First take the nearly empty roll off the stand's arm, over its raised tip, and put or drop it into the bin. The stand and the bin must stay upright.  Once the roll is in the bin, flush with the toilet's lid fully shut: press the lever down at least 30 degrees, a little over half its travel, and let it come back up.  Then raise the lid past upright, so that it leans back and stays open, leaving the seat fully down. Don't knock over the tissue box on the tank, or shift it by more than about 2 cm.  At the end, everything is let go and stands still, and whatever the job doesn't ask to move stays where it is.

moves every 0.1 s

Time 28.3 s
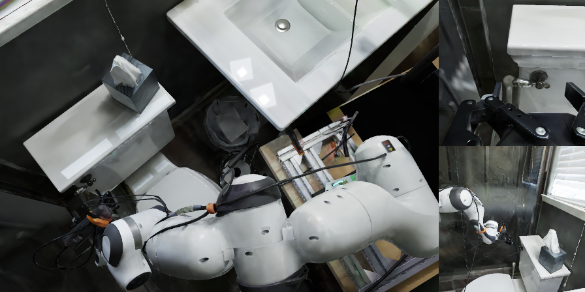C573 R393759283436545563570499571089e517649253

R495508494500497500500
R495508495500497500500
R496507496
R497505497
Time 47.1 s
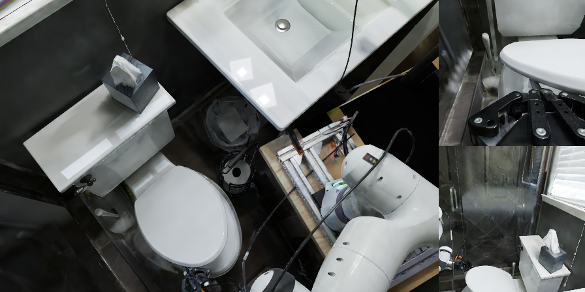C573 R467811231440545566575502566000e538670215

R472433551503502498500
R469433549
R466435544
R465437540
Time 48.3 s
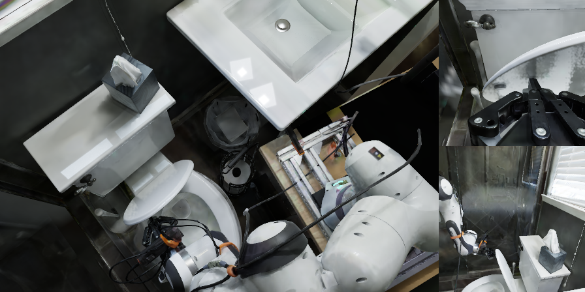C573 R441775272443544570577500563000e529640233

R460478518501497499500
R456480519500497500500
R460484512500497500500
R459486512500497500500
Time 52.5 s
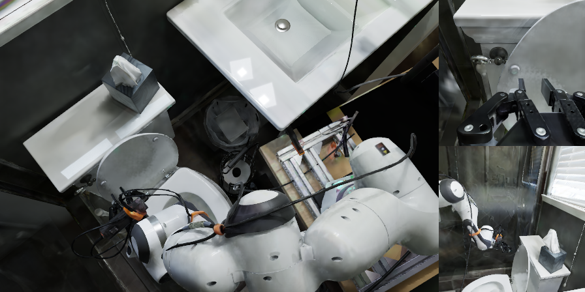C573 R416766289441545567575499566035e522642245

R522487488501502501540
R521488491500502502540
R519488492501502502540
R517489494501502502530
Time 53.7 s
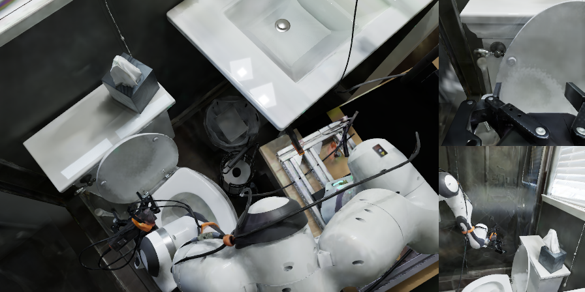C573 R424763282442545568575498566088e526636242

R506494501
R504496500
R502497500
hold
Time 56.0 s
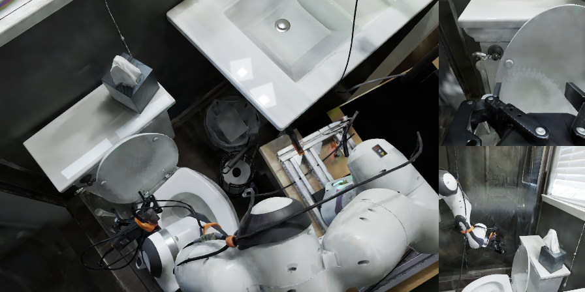C573 R425761283442544569576499565088e527635242

done
